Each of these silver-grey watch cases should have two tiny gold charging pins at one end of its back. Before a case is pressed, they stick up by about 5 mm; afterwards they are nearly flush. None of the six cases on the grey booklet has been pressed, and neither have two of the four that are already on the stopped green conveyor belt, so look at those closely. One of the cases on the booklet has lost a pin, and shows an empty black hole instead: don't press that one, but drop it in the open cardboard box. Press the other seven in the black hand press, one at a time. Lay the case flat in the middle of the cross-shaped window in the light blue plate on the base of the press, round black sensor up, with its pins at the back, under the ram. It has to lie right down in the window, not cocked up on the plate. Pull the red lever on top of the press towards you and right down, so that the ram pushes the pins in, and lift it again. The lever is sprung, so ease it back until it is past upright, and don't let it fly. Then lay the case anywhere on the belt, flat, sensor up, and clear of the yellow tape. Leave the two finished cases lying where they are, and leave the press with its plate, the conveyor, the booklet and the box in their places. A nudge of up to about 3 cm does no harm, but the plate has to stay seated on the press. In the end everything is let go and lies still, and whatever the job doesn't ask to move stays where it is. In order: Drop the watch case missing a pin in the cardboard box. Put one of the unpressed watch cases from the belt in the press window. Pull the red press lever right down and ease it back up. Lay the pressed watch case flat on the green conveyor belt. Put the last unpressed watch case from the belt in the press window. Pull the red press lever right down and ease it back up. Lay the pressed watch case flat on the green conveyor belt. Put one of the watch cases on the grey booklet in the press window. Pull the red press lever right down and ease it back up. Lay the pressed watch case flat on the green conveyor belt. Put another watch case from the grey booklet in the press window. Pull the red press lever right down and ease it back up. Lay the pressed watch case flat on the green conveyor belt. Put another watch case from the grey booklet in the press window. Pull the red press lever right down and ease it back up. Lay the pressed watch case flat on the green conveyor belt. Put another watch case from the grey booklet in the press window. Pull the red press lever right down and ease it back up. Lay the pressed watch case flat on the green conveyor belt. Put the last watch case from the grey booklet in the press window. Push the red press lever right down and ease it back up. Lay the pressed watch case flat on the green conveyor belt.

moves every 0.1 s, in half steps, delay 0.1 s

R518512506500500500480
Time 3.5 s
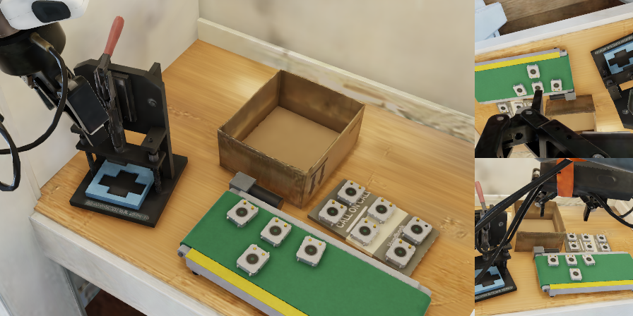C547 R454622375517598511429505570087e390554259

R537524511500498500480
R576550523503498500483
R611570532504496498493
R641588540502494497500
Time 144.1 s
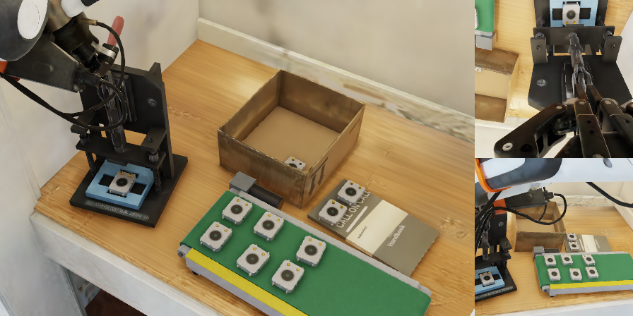C547 R445645429513594532405503531008e412555297

R523410621493494510500
R524436629493492510500
R525474628492492507500
R525502625494492505500
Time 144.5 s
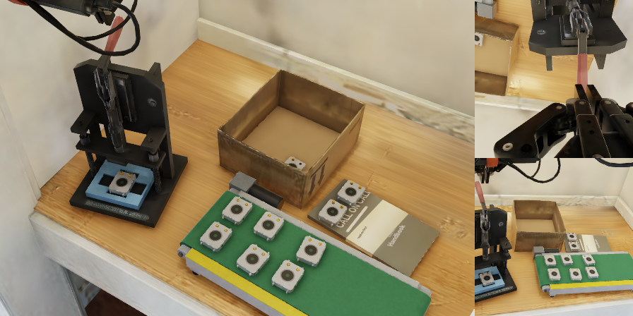C547 R450629444512594532405501532008e416559306

R516532601494492505500
R507550576494494505500
R502560547495494504500
R496562528495494504500
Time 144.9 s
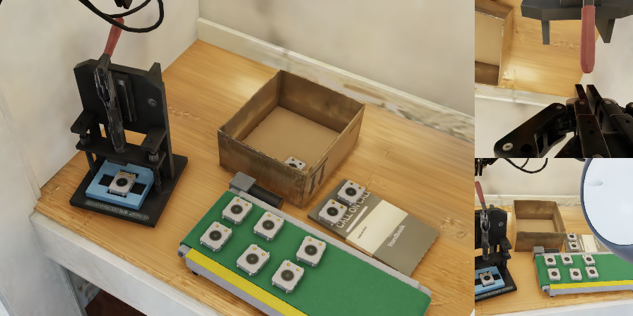C547 R454634457510594531405500531008e422567319

R492554517496496502500
R492548514
R487530497
R485516481
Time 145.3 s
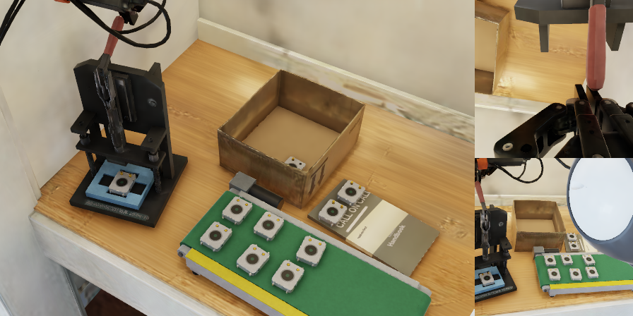C547 R454643459509595529405500530008e424570322

R478490456
R473468436
R467450412
R464444386
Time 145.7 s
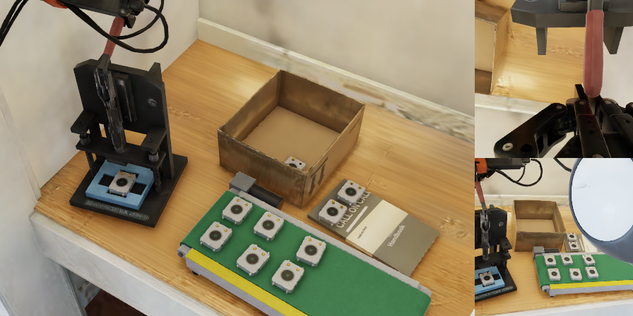C547 R453643458510595531404500530008e423568320

R458454367
R455466355495498504500
R453488348494496505500
R454508346494496505500
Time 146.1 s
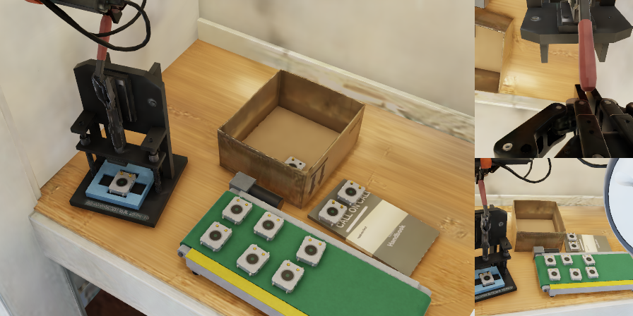C547 R449634447511594532405501531008e418561310

R455530352494496505500
R456546360492494504500
R458564367492494504500
R461574374491494505500
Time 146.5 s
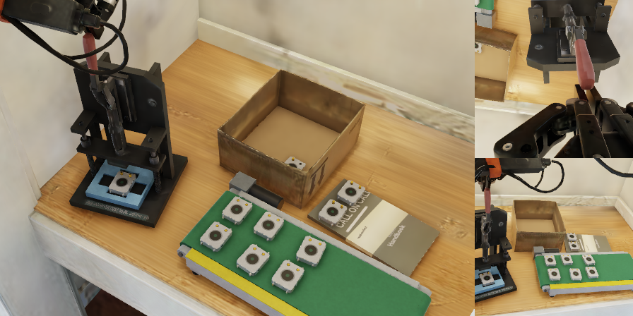C547 R445633432512594533405501531008e411555296

R463588381491494505500
R466594390494494505500
R470600404495494504500
R475604415495496504500
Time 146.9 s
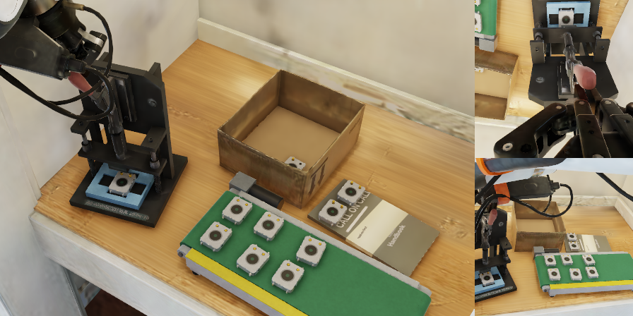C547 R441643420511594531405501531008e407553289

R480604434495496504500
R485604451495496504500
R492594471495496504500
R497588488495496504500
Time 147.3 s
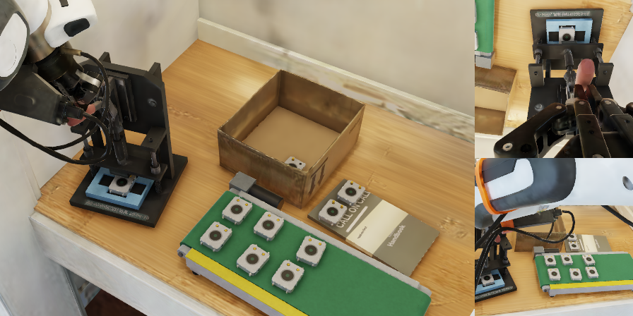C547 R440653416511594532405501530008e407553288

R500580500495496504500
R503572510493496502500
R503562512494496501500
R503556512
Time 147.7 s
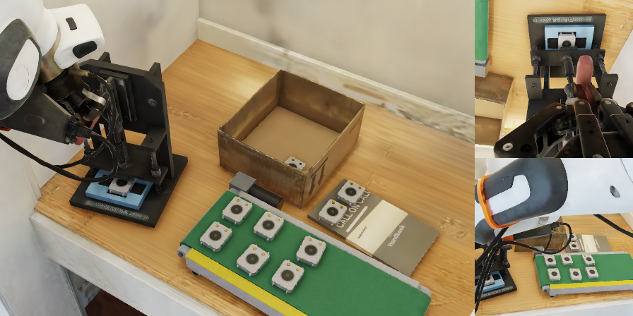C547 R440661417510594531404500529008e409553292

R503544510
R502534504
R502528501
R500524500
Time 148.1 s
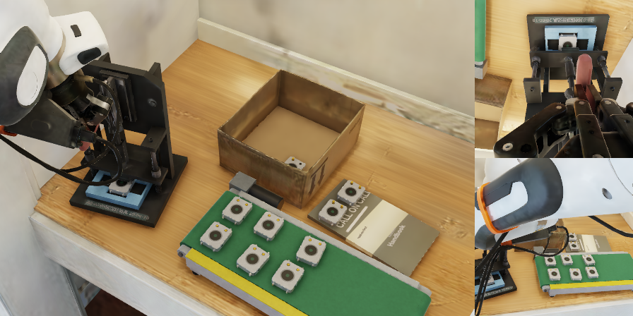C547 R440665418510595531404500529008e411554295

R500522500
R500522500
R500522500
R500518497
